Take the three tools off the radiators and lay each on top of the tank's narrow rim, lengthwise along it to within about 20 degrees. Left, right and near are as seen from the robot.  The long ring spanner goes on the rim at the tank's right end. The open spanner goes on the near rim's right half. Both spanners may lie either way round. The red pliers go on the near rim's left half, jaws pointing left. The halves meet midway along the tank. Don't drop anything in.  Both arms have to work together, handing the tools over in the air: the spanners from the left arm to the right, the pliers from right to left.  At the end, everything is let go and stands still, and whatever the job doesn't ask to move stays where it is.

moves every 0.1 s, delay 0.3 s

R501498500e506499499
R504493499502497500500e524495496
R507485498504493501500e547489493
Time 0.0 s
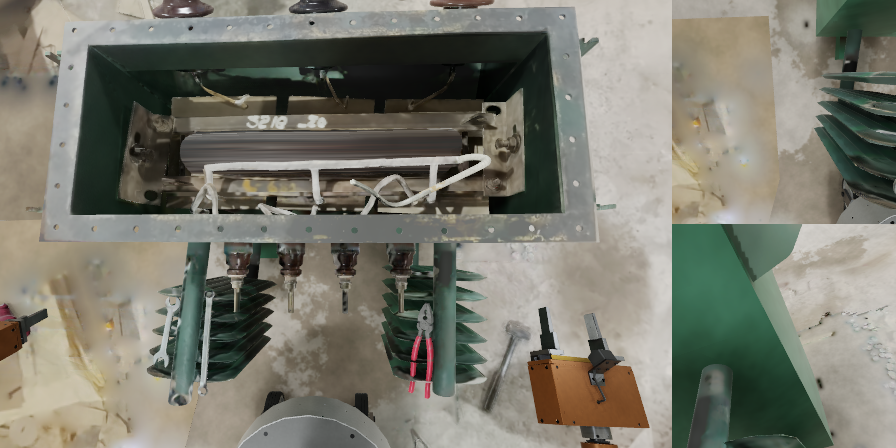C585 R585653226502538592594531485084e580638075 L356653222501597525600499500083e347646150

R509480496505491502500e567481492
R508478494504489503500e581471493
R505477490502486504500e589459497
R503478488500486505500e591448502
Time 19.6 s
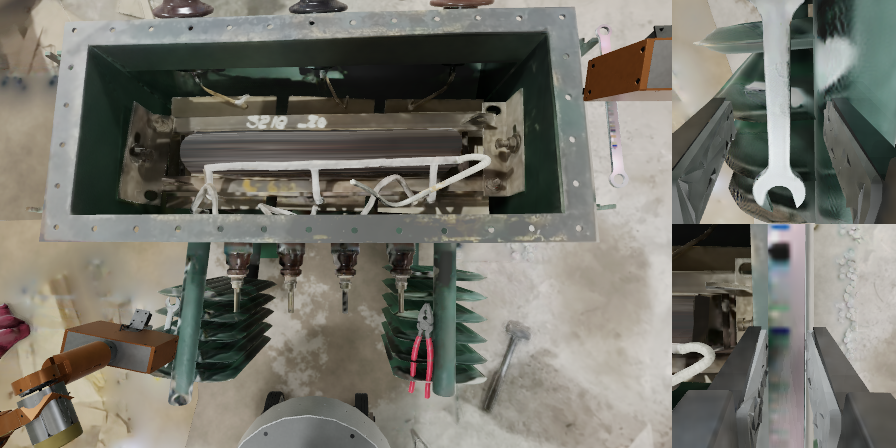C585 R582621303500596528600501499012e613581210 L400688208500600500599500483030e334637161

R500502500
hold
hold
hold
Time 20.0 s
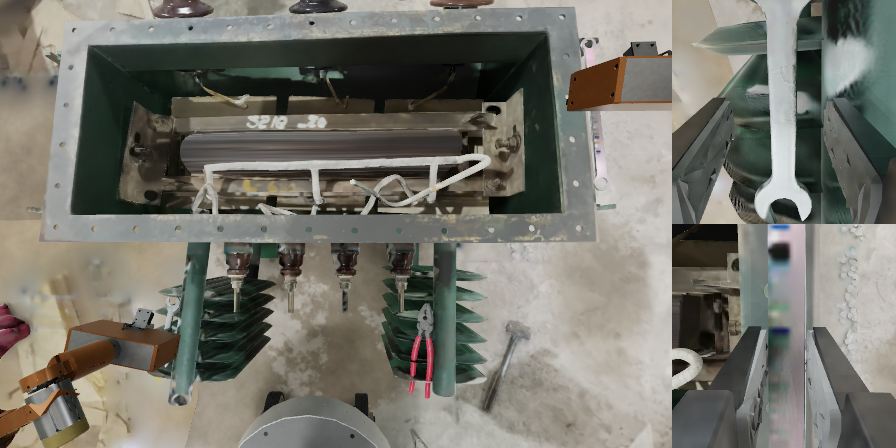C585 R582628303500596527600500499012e613584209 L399689208499600499599501483030e334637160

hold
R499508499 L499506501499499500500
R497515499 L498512500
R498515500 L498513500
R499511500 L499512499
R499509500 L500511499
R499509500500500499490 L500511500
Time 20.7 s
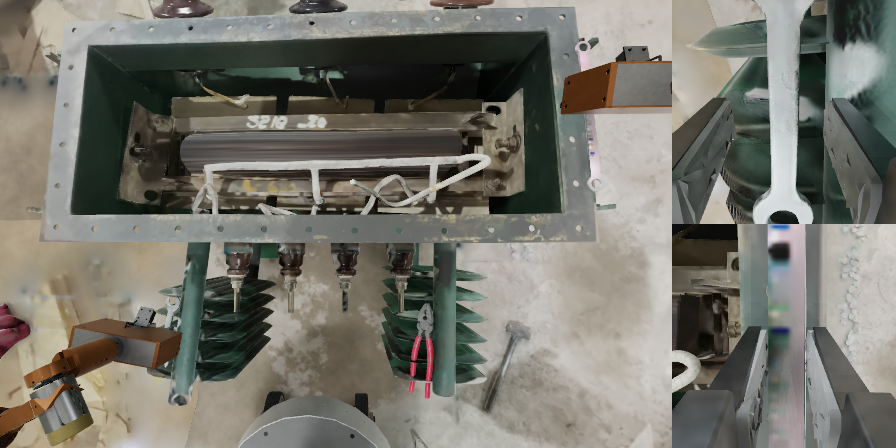C585 R582631303500596528600500500012e612585209 L399692208500600499599500484030e334638159

R500507500 L500509500
R500506500 L500507499
R500503500500500500520 L500504500499500499470
R500501500500500500519 L500501500499500500470
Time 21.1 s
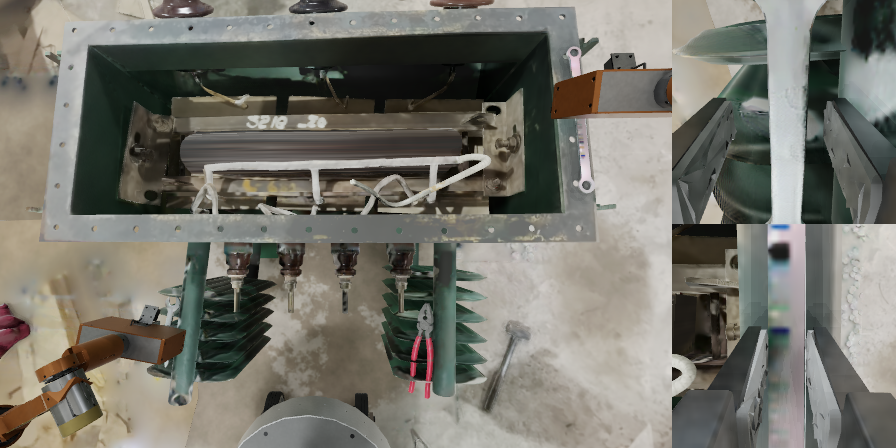C585 R581635304500596528600500500012e612587208 L399697208500600499599500484030e334638158

R500500500500500500509 L500500500500500500489
L500500500500500500489
L500500500500500500489
hold
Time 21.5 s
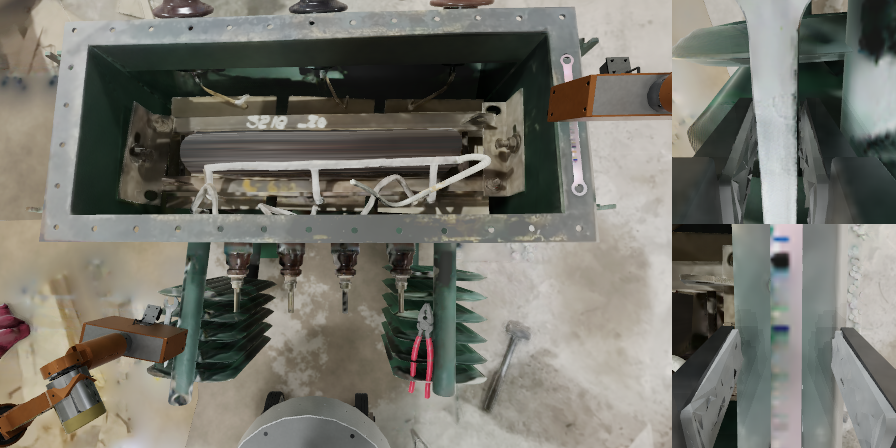C585 R581636303501596528600499500031e612588208 L399698208500600498599500484012e334638158

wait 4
R500490498 L499491500
R500480496 L498483500
R493470489501499503506 L499477500
R487464482502498506506 L500473501
R473472471504496511500 L502462503
R461482462506495516500 L502453504
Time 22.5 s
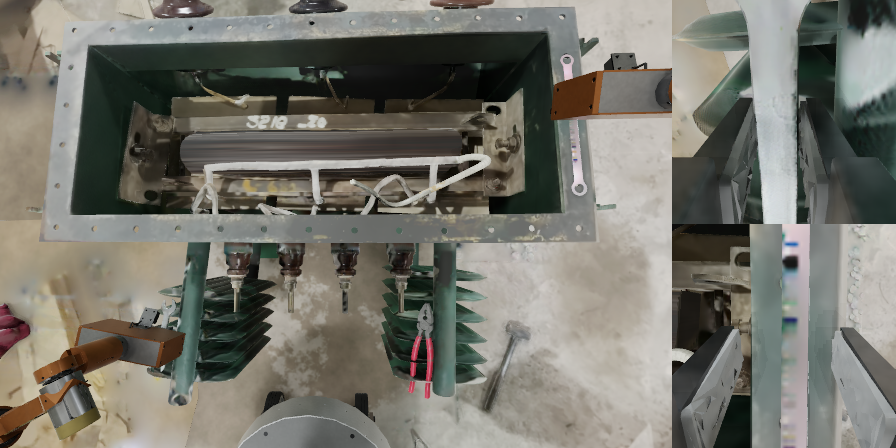C585 R580631302499596528600501501033e613587208 L399694207500600497599500483012e334638159

R457489458507494517500 L511447507502501493490
R456489458507494517500 L519444508504503488490
R455490457507494518500 L527450510506505483490e511502504
R455490457507494518500 L533457511506506479490e510506497
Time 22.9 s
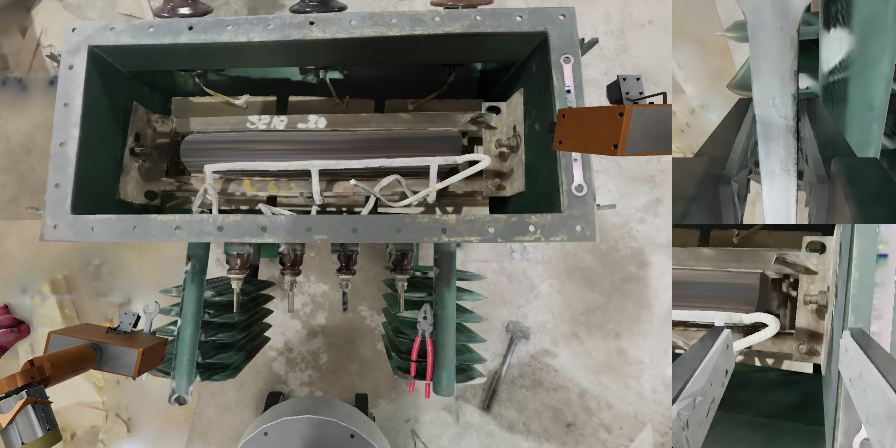C585 R566619289479592534598519507036e621591201 L399677208501600498599499484012e336636164

R456493457507493518500 L534465509506505477490
R455495457507493519500 L533469510506505477490
R454498456507494520500 L533471509506506478490
R454500455507493521500 L533470509506506478490
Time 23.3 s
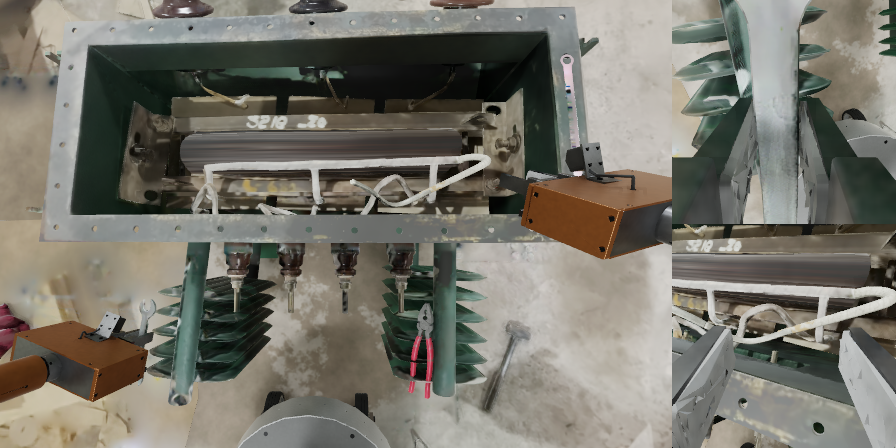C585 R547614271453578541588543519036e628603188 L411657213528596505594474476012e339636166

R455502455508493521500 L533470509506506478490
R455505456508493522500 L533470509506505478490e516510486
R456508456507493522500 L533470509506505478490e520511486
R458509457507493522500 L533470508506506478490
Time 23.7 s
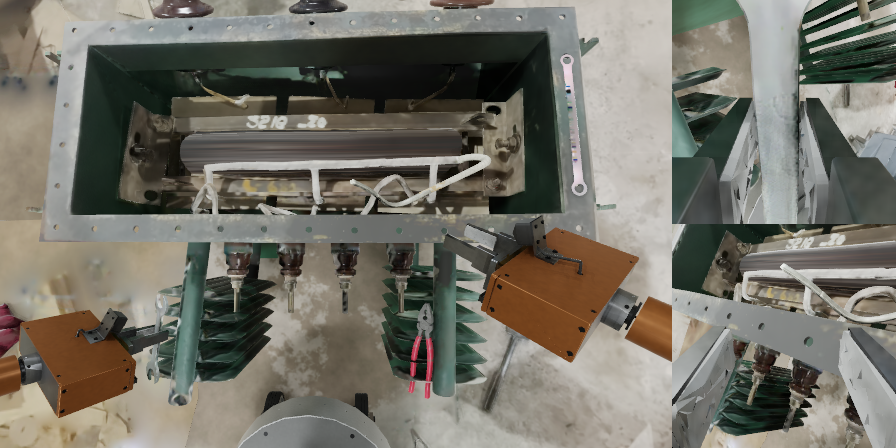C585 R528612253428555543569564534036e627620171 L426644217558581510578448464012e340639162

R458510458507493522500 L533470508506506477490
R459511459506494523500 L533469509505505477490
R459511460506494523500 L532469509505505478490
R458510460507493523500 L532469509506506478490
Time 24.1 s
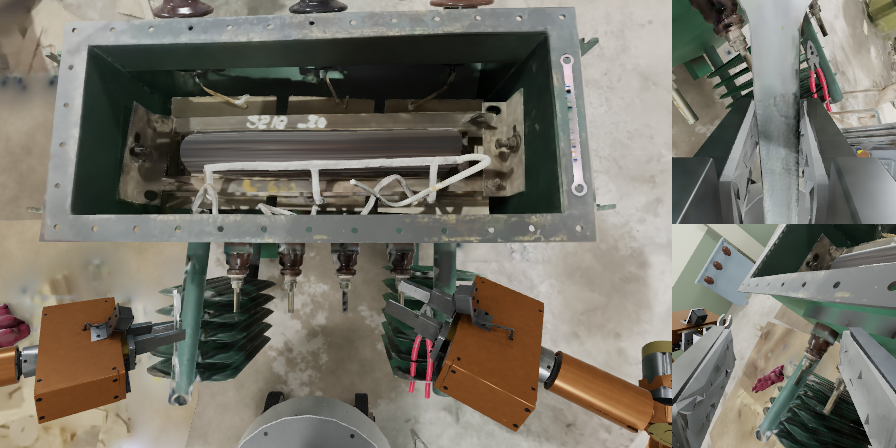C585 R509614235410523538541576550036e615638147 L440631221582556510553431451012e347643157

R455505471505494518500 L530472508505505480490
R453501481503496514500 L527474507504504481490
R458496493502498508500 L522478505504504484490
R465494502500499504500 L518482505503503488490
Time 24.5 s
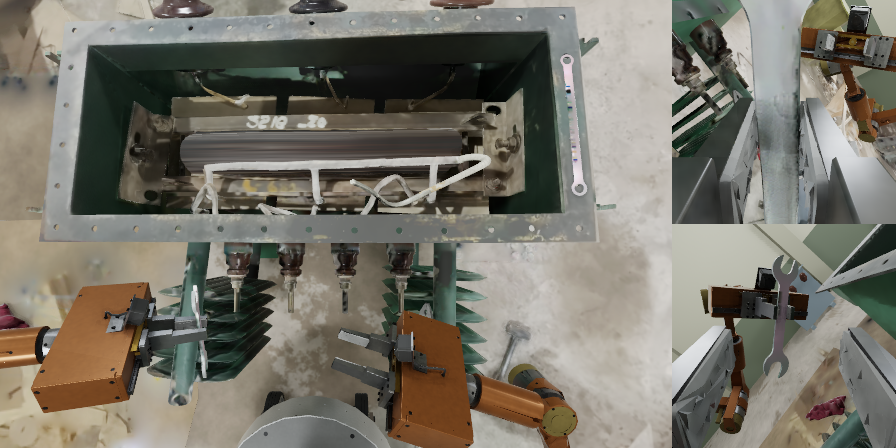C585 R491618218405489529510578562036e595649125 L453619225596526506525423442012e357645154

R475493505 L513486504502502491490
R482495506 L510489502502502493490
R490497503 L505495501501501496490
R497499500 L502498501
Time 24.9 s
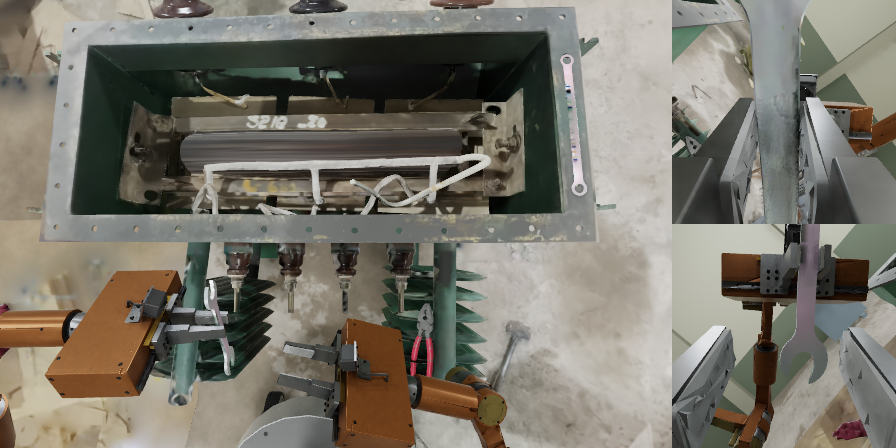C585 R475616216406478526500577564036e578651122 L462611227600506502506423437012e365645154

hold
hold
hold
R491501505
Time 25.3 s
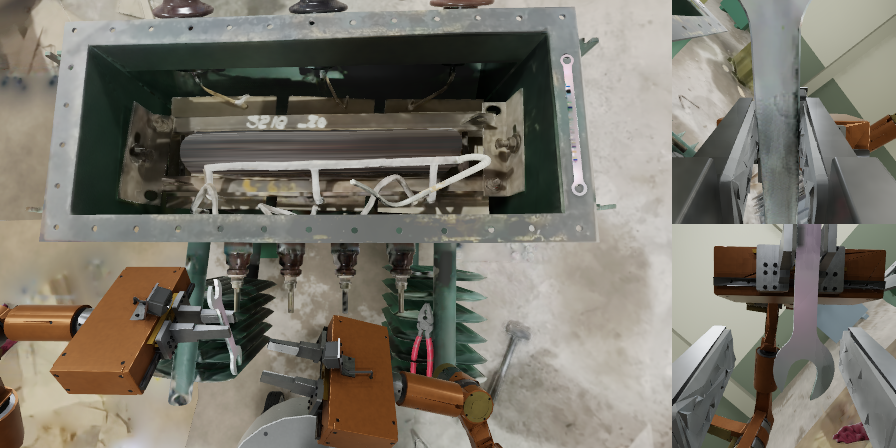C585 R472615216406478525499576564036e575651124 L464609228600501501501423436012e368645155

R482502509499500501500
R479499509
R479497508
R483496506
R487496504
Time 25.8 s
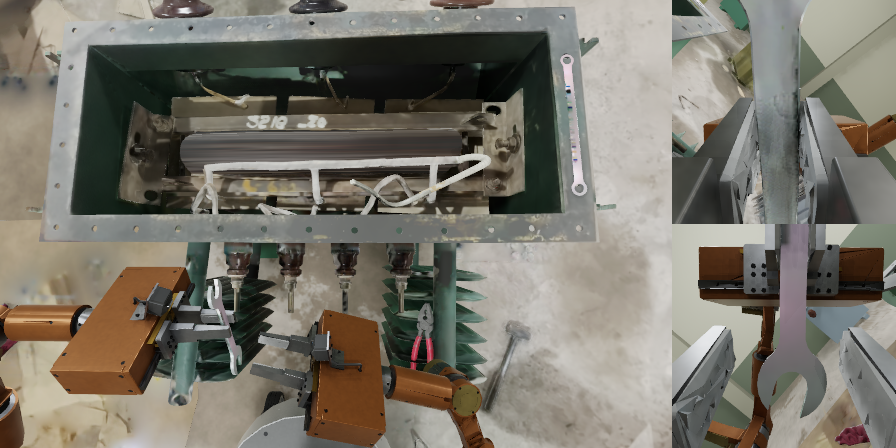C585 R467616219406478526499578563036e571651126 L464609228600501501501423436012e368645155

R493498502500500500464
R498500500500500500464
R500500500500500500483
R500500500500500500489
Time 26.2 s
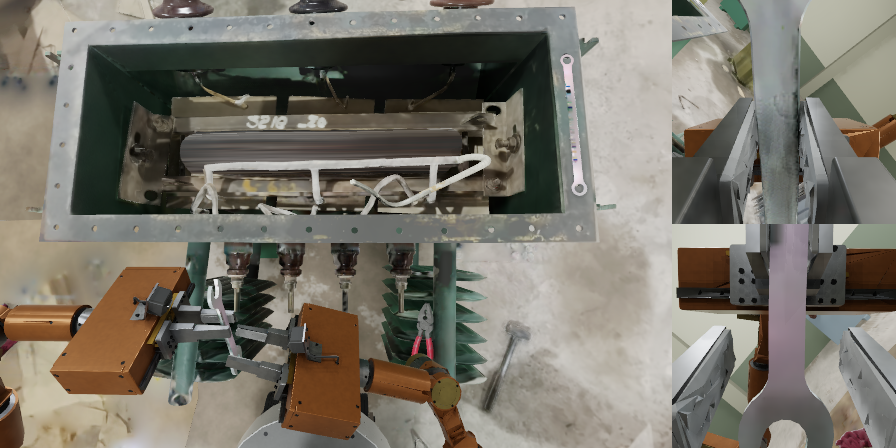C585 R461615221406478526499577563027e566651129 L464609228600501501501423436012e368645155

R500500500500500500489
R500500500500500500489
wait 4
L500500500500500500519
L500500500500500500519
L500500500500500500509
hold
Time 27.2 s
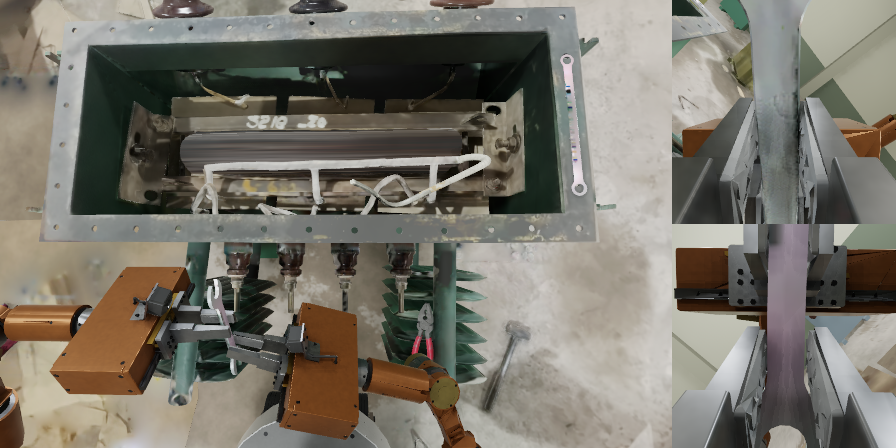C585 R461615221406478526499577563013e566651129 L464609228600501501501423436016e368645155

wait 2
R513503497500499499490 L488500500
R526505495 L476500499
R537505501503497492490 L472503494493500501537
R541504506506493487490 L474505488486500501537
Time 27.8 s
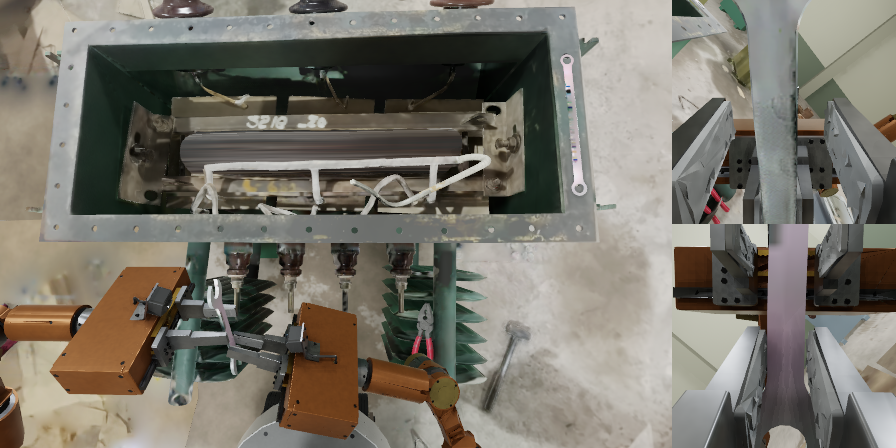C585 R461615221406478526499577563013e568651130 L464608227600500501500423436031e367645154

R541500514509491483490 L486506482482500500518
R537498518509490481490 L497507479479500500500
R536496521510491480490 L500507479478500500500
R536497521510490480490 L500507479479500500500
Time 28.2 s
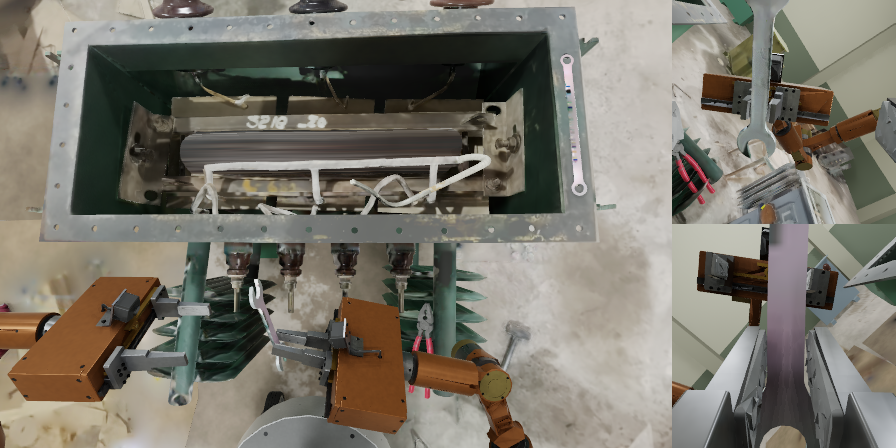C585 R476617222402489518504574567013e583649137 L453609224600500501501415447068e362647151

R537497521510490480490 L500507481481500500500
R537496521509490480490 L500506482483500500500
R537496521509490480490 L500505485486500500500
R537496521509490480490 L500504488488500500500
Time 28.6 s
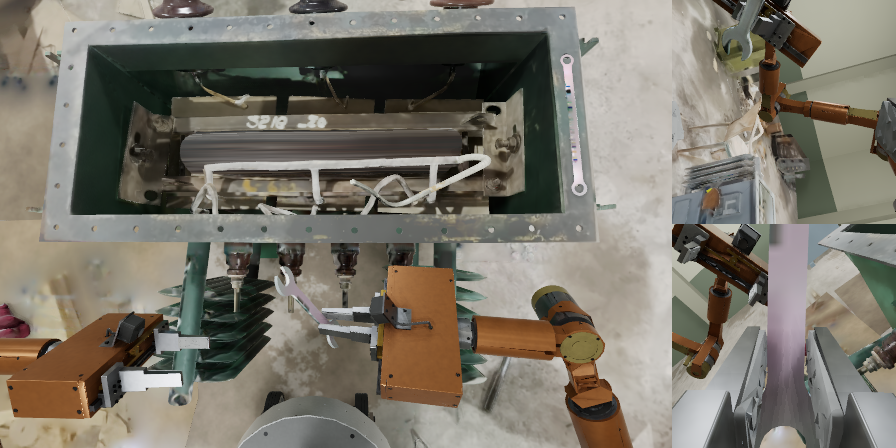C585 R491616229401517503513561578013e603638162 L453611216600500501500403476068e360649143

R537496521510490480490 L500503492491500500500
R537495521510490481490 L500502494494500500500
R537495521509491481490 L500501497
R536495521509491481490
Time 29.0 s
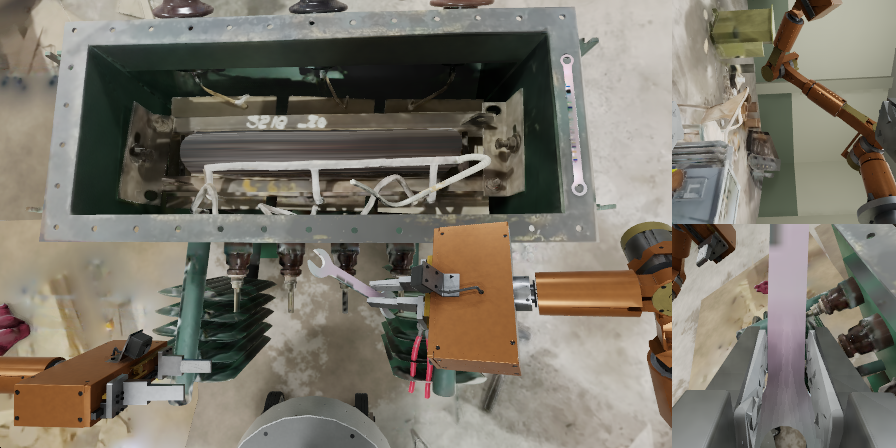C585 R506616238411545493516546587013e614620182 L453613210600500501500400496068e360650137

R536495522509490481490
R537495522509490480490
R537495521509490480490
R536494521509490481490
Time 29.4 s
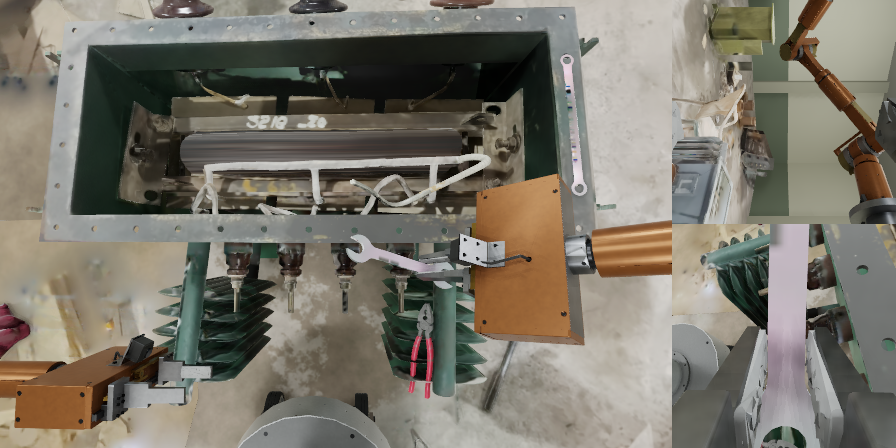C585 R522615246429570489513529595013e618603195 L453613209600500501500400500068e360650135

R532499519509491483490
R529505517508492485490
R519517510504496490490
R509526505502499496490
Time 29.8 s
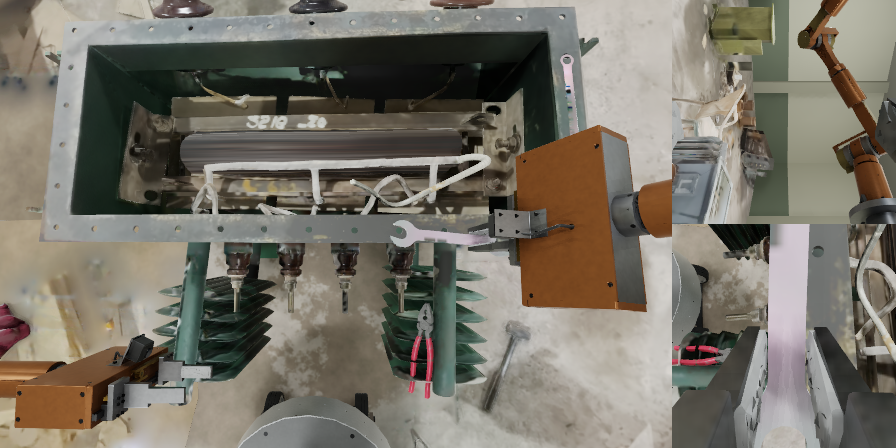C585 R537614255454588490504513599013e618589204 L453613209600500501500400500068e360650135

R503525501
R501519500
R500510499
R500503500 Le495499501
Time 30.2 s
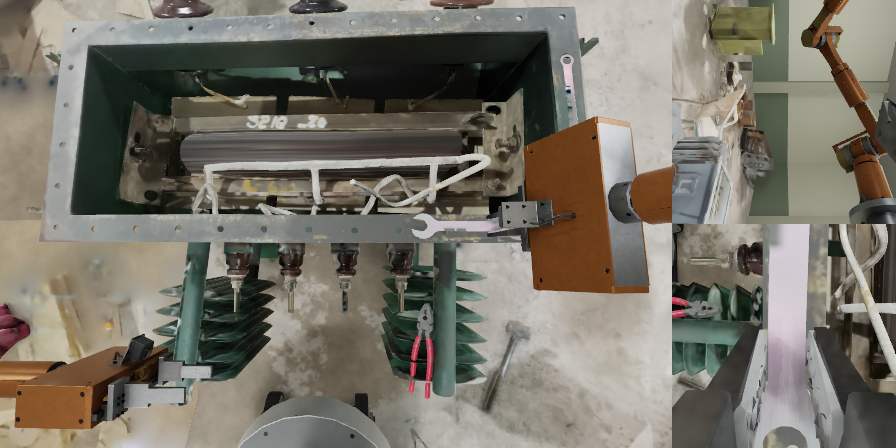C585 R544621258466594493500507600013e618587205 L453613209600500501500400500068e360650135

Le495499502
hold
hold
hold
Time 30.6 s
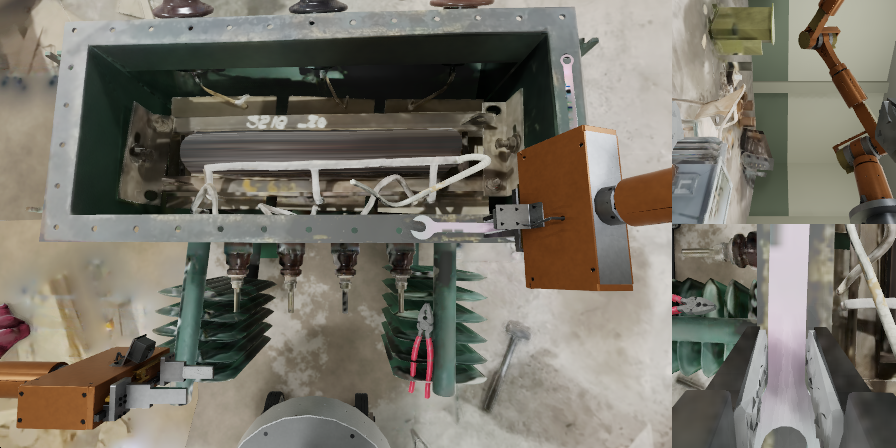C585 R544625258466594493500507600013e619589204 L454613209600500501500400500068e360650135

R500507500
R501515501
R501515501
R500512501
R500509501
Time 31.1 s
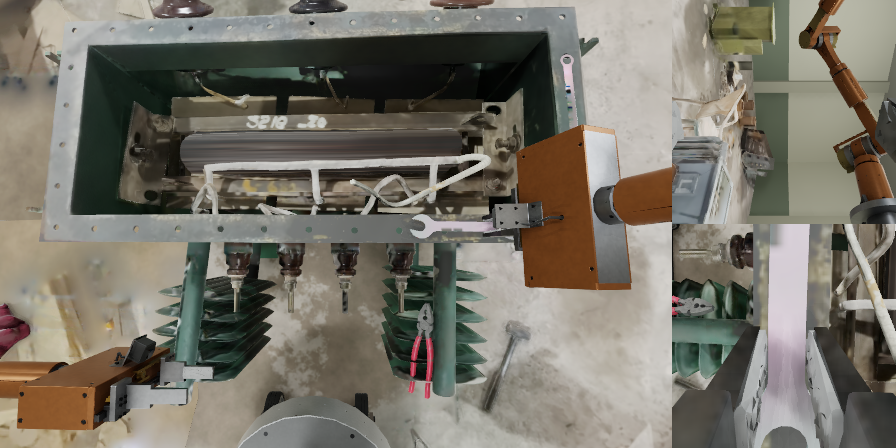C585 R544626259465594494500507600013e619589203 L453613209600500501500400500068e359650136

R500508500
R500507500
R500506500
R500503500500499499519
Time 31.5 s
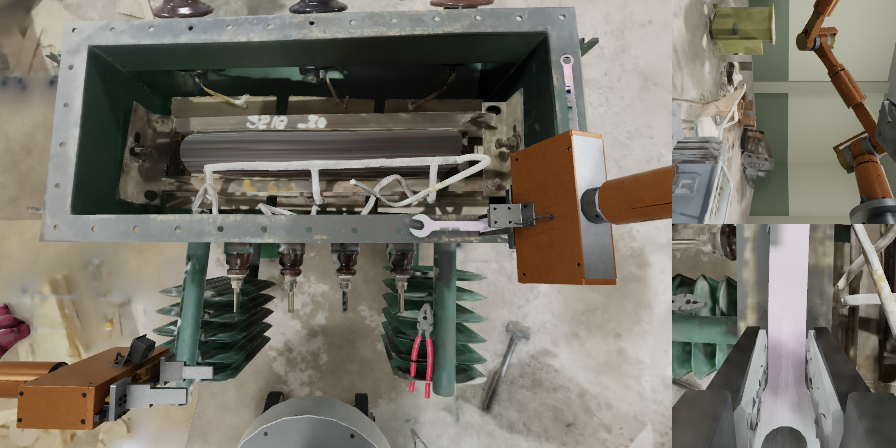C585 R545631259466594494500507600013e619591202 L453613209600500501500400500068e359650136

R500501500500499499519
R500500500500500500509
hold
hold
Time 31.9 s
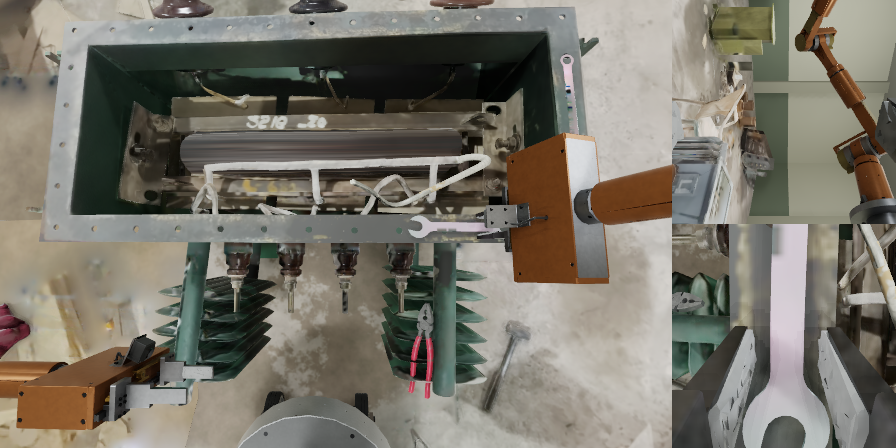C585 R545633259466594493500507600026e619592202 L453613209600500501500400500068e359650136

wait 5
R501490497
R502480495
R499476484500506499512
R496477474501513498512
R491488463501518497500
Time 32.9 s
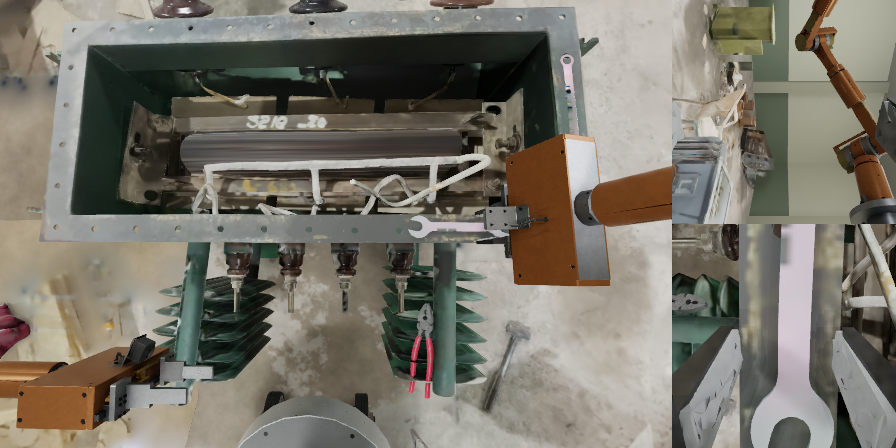C585 R544631258466594493499507600031e619592202 L453613209600500501500400500068e359650136

R488499457501522497500
R487504455502522496500
R487504455502523496500
R487507459503523496500
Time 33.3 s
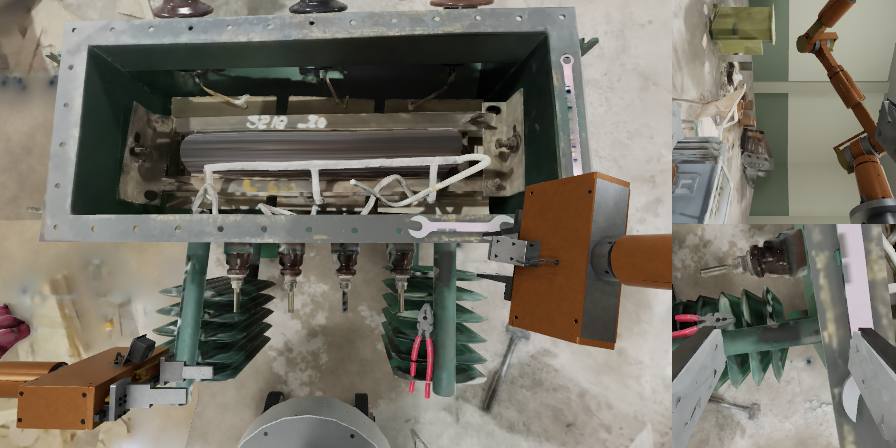C585 R542623246468595501522506597043e624591199 L453613209600500501500400500068e359650136

R487510462503522495500
R486515465504522495500
R486518469505522494500e511383538
R495523473507526492500e486386544
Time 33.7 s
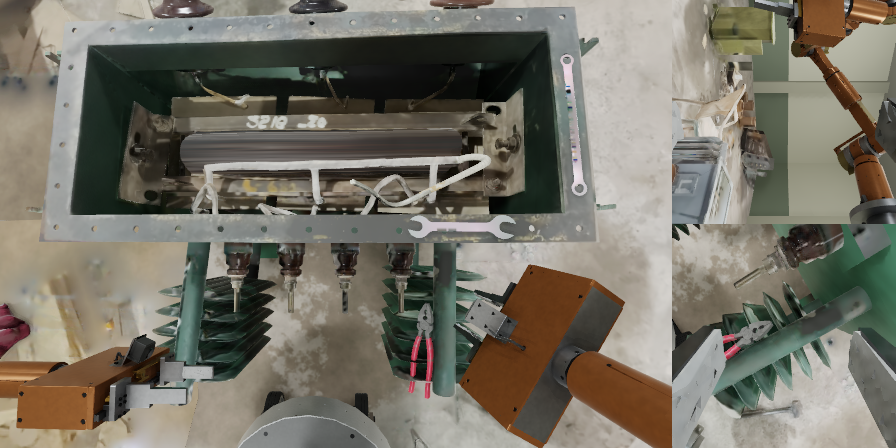C585 R537626229477596515556500583043e625592198 L453613209600500501500400500068e359650136

R496529472508528490500e455433541
R494532478510527489500e434483535
R488533483510522490500
R485534483508520491500
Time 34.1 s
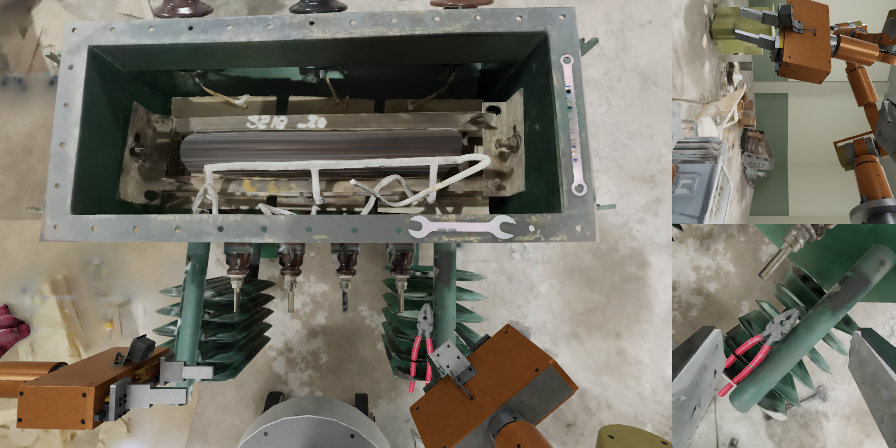C585 R531634216491596525578491562043e620572208 L453613209600500501500400500068e359650136

R487534481507520491500
R487534482507520492500
R487535482506520492500e443539491
R492543486506520491500e454539485
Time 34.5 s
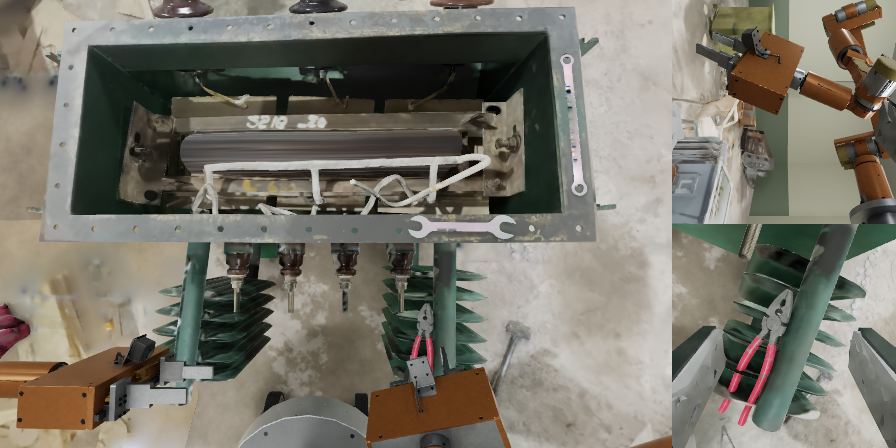C585 R527648209516592537592473528043e592577217 L453613209600500501500400500068e359650136

R498550491506519491500
R509550499504512494500
R516547508502506497500
R518538512501503499500
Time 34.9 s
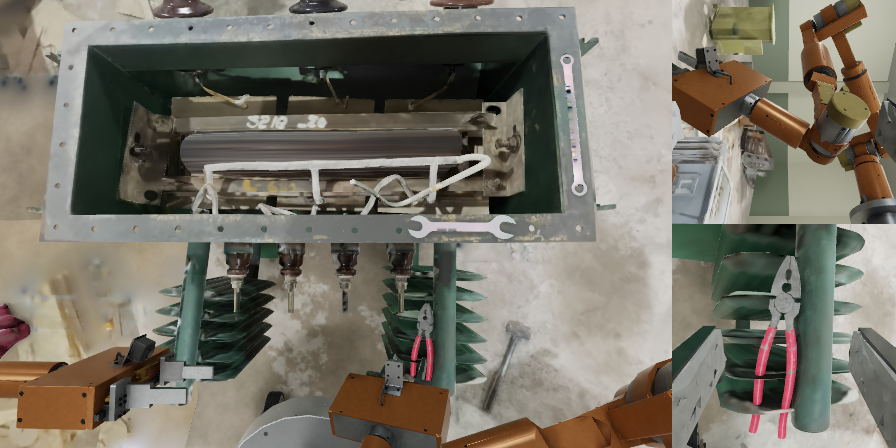C585 R523665203538585537592460495043e572593213 L453613209600500501500400500068e359650136

R517530512
R513521509
R510516506e511507495
R505508503e507506496
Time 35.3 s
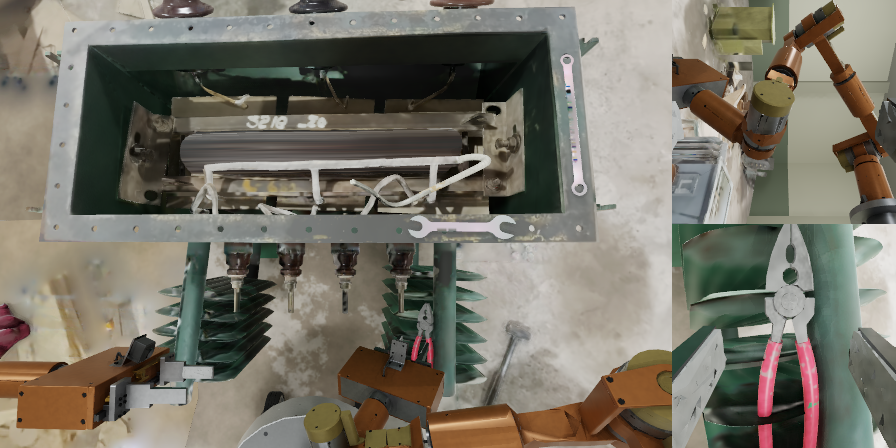C585 R529682207545582536589457485043e572602208 L453613209600500501500400500068e359650136

R502502500
hold
hold
hold
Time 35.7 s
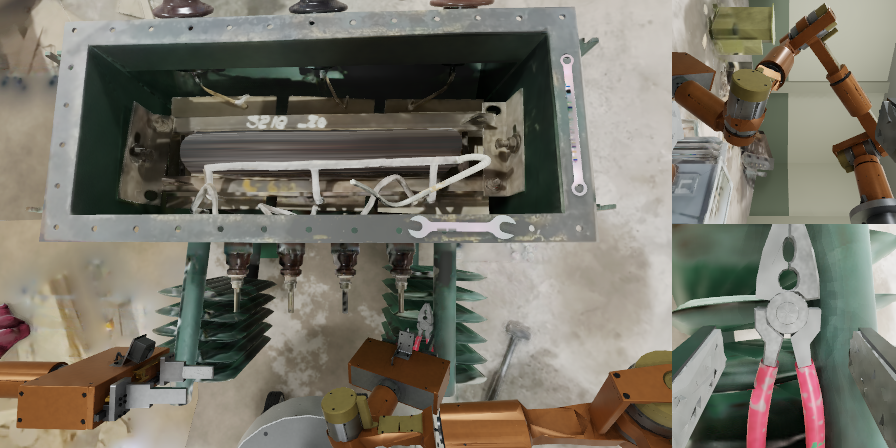C585 R532688208545582536589457486043e576604207 L453613209600500501500400500068e359650136

R503505502
R506510503499500500500
R506511504
R506510504
R505509503
R505509503
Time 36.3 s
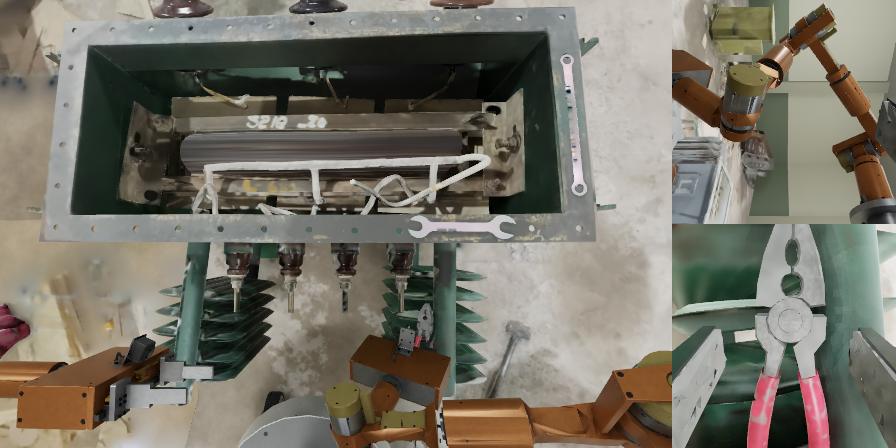C585 R533690210545582536589457486043e577604206 L453613209600500501500400500068e359650136

R504508503
R504506503
R502503501500500500460
R501501500500500500460
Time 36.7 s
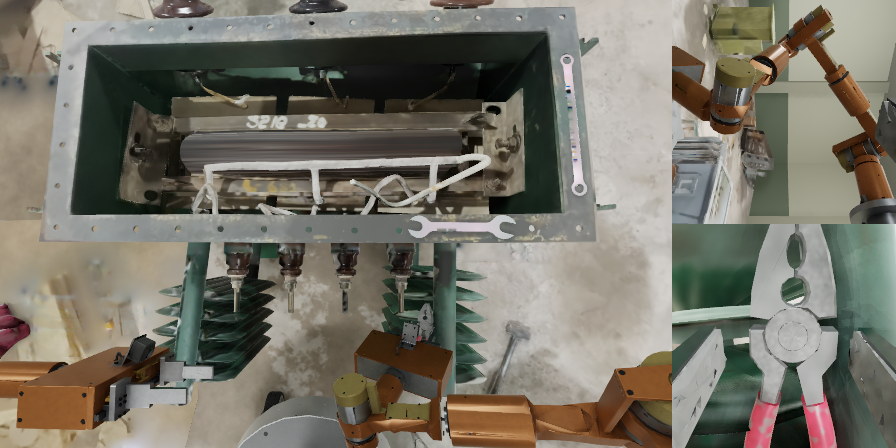C585 R535694211545582535589457486043e579605206 L453613209600500501500400500068e359650136

R500500500500500500470
R500500500500500500470
R500500500500500500470
hold
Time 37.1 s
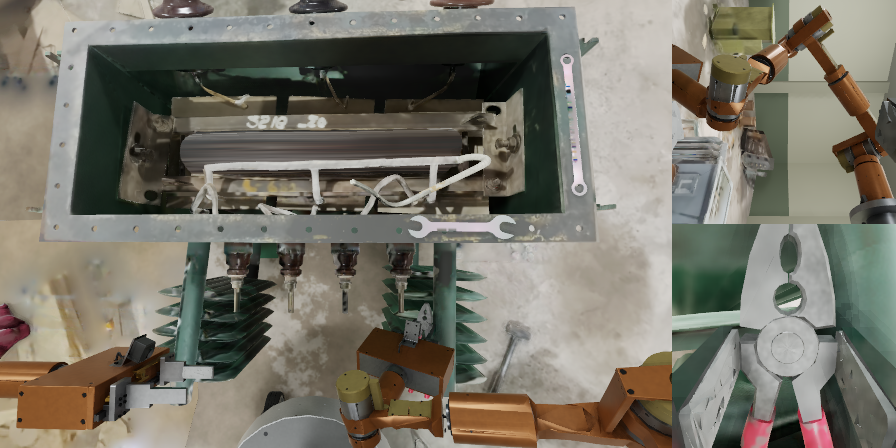C585 R536695212545582535589457485032e579605206 L453613209600500501500400500068e359650136

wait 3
R497492499
R494484498
R493479497499500501490
R491478497499499503490
R487474493498498508490
R484469490497497513490
R479463489496495518490
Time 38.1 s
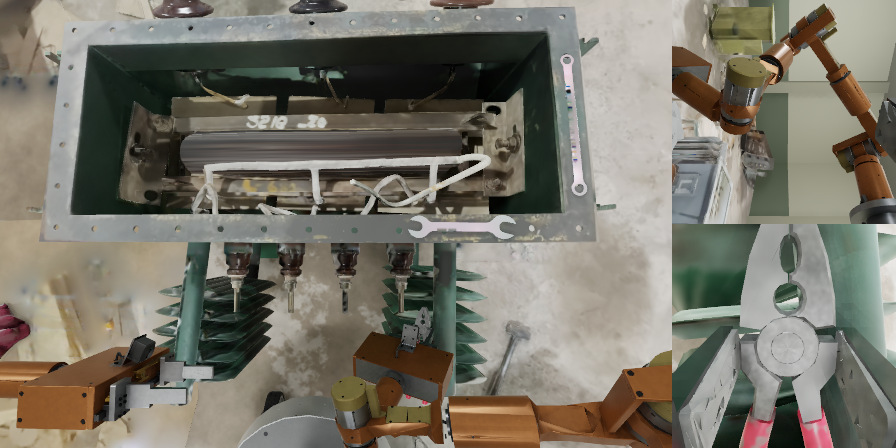C585 R533689210544583535590458486032e580603207 L453613209600500501500400500068e359650136

R475459488495495521490
R474459491495495522490
R473461495496495523490
R473464501497497523490
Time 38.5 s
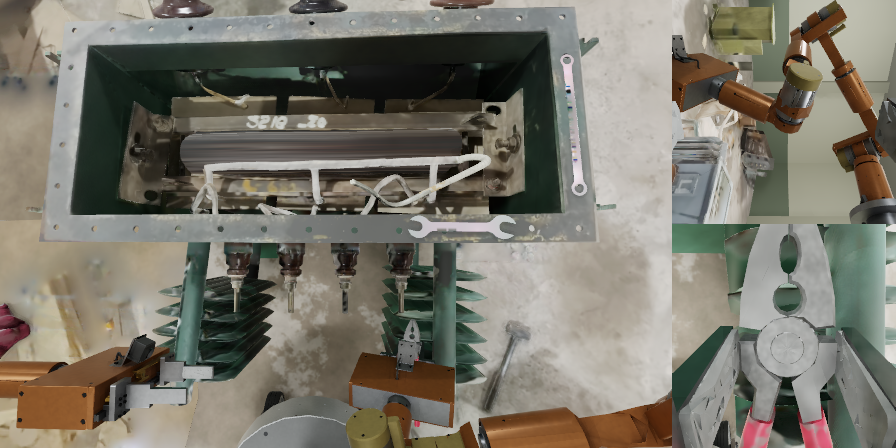C585 R525675205522592532597478494032e588596210 L453613209600500501500400500068e359650136

R473467505497498523490
R472470510498498524490
R472472513499499524490
R473473515499500523490
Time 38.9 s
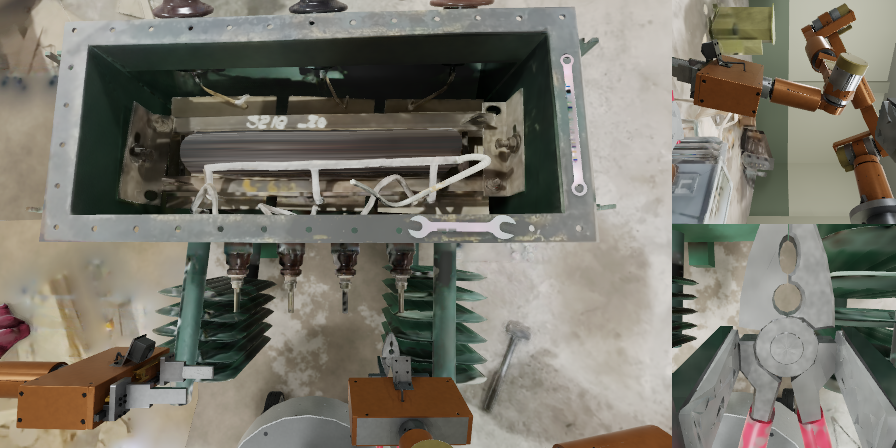C585 R513660204488596526599512500032e602588210 L453613209600500501500400500068e359650136

R472474515499500524490
R472474515499499524490e527492488
R473474515499499524490e522494489
R472473515499500524490
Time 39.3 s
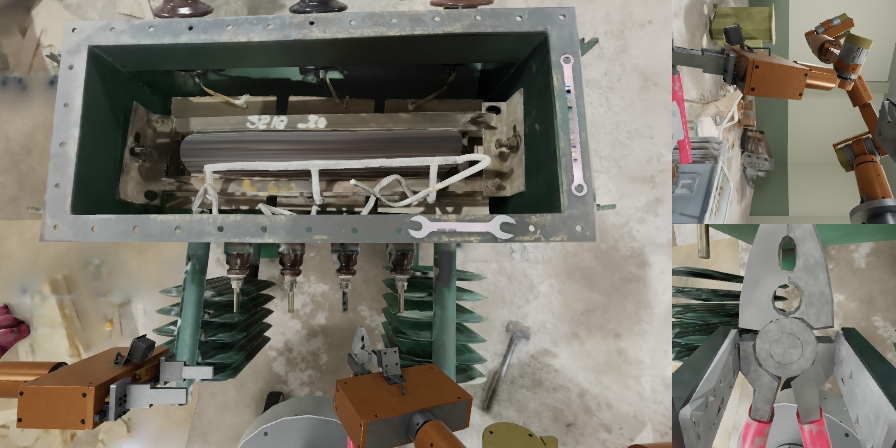C585 R500647209454586523589546502032e616584206 L453613209600500501500400500068e359650136

R472474515499500524490
R472474514498499524490
R472473515498499524490
R471473515498500524490
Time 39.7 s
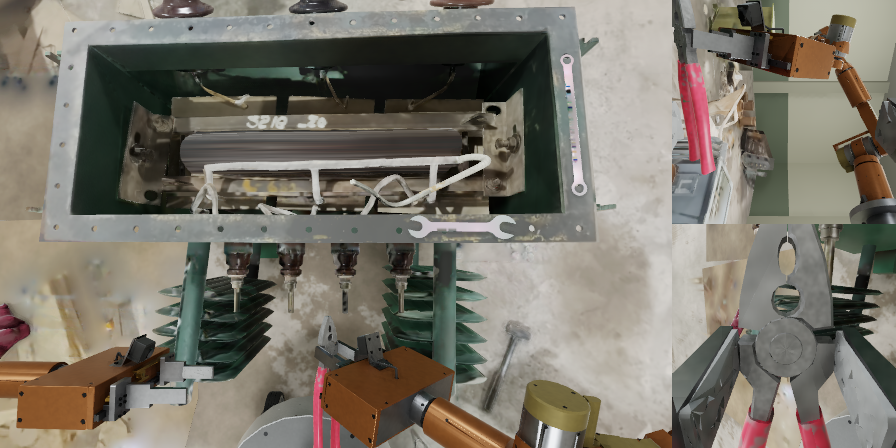C585 R488636215426564521566575503032e625584201 L453613209600500501500400500068e359650136

R471474515498500524490
R474476513498500522490
R476475515499500520490
R479475512501499517490e471478523
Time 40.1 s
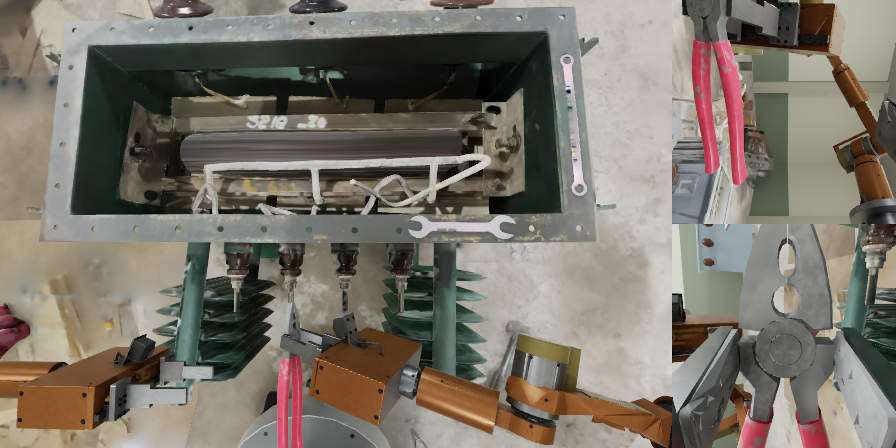C585 R476625221408535518536593502032e625585200 L453613209600500501500400500068e359650136

R482482507500499513490
R487487505499499510490
R491491504499499508490
R495496502500500504490
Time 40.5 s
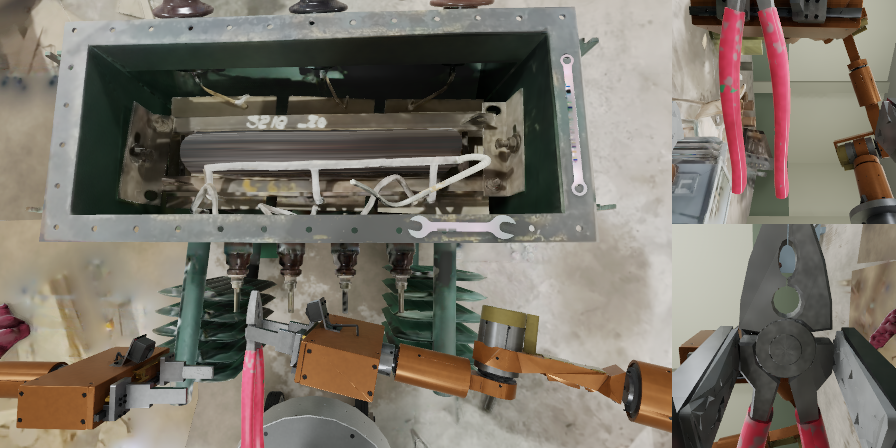C585 R467617226402510518510600501032e614573211 L453613209600500501500400500068e359650136

R498498500
hold
hold
hold
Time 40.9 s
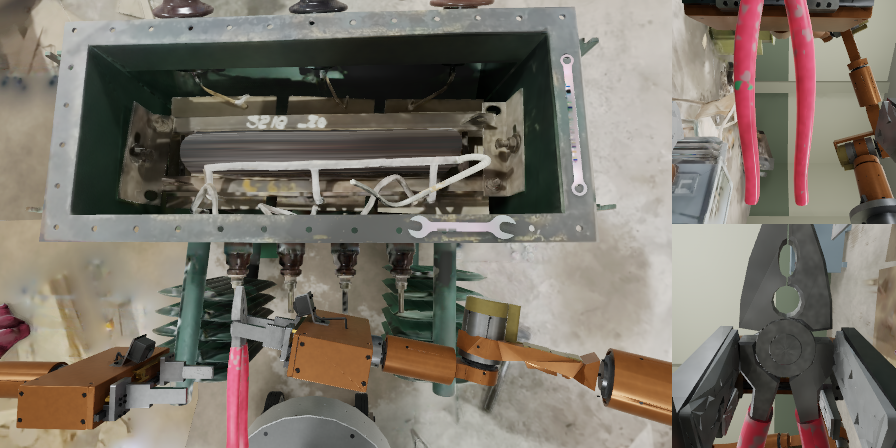C585 R463614227401501517501600501032e610574212 L453613209600500501500400500068e359650136

L508501498
L515502497
L518502496
L519501497
L518501498
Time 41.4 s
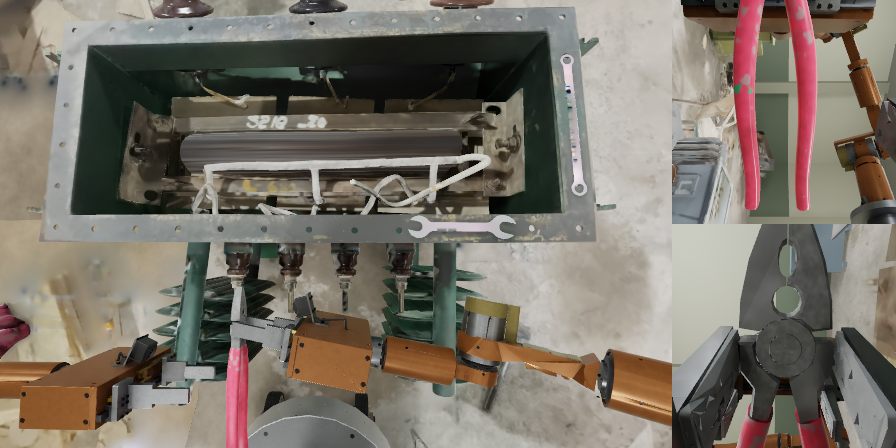C585 R463614227401501517501600500032e610574212 L455613208600500501500400500068e360650135

L517500499
L513500499e499499505
L510500499e495499506
L504501500500500501460
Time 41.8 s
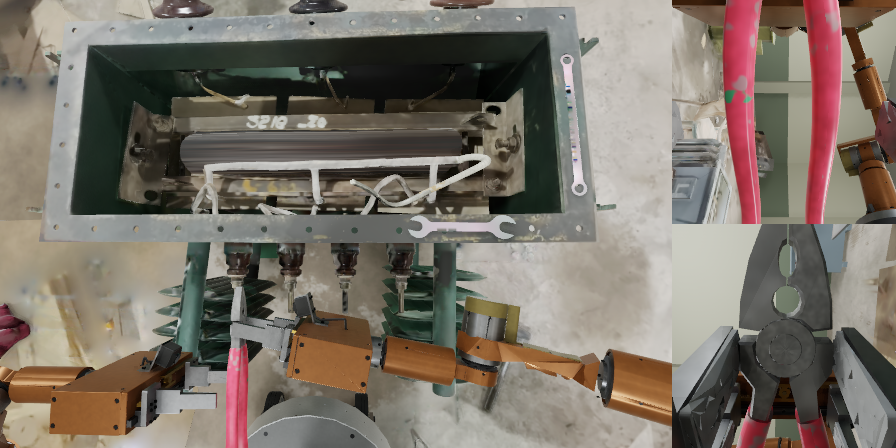C585 R463614227401501517501600500032e610574212 L462614207600500501500400500068e364650135

L501500500500500500460
L500500501500500500460
L500500500500500500460
L500500500501500500460
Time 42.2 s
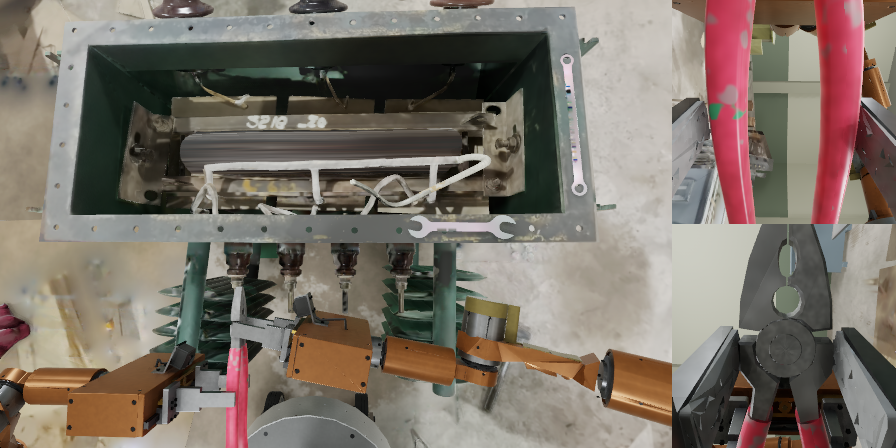C585 R463614227401501517501600500032e610574212 L466614207600500501500400501045e364650136

L500500500501500500460
hold
hold
hold
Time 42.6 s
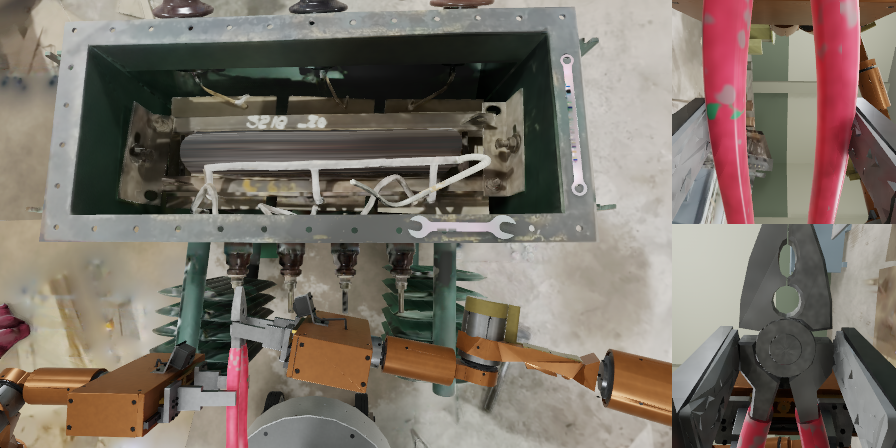C585 R463614227401501517501600500032e610574212 L466614207600500501500400501042e364650136

hold
R500500500500500500520
R500501500500500500520
R500500500500500500513
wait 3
R511500499 L487499501499500501490
